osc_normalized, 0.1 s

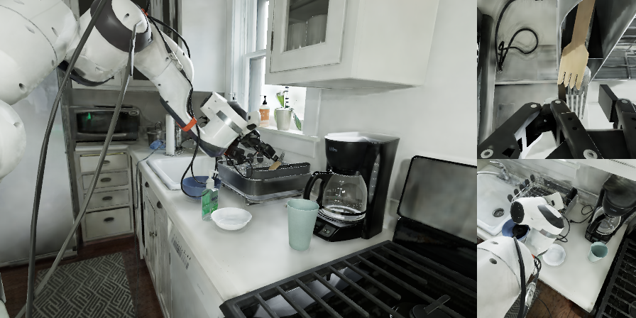R 870 -85 198, 67 -42 -61, 55 84 2, 40. Camera -69 -463 408, 85 48 -22, 50 -87 4

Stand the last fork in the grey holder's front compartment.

[-0.052, 0.036, 0.087, 0.030, 0.048, 0.002, -0.82]
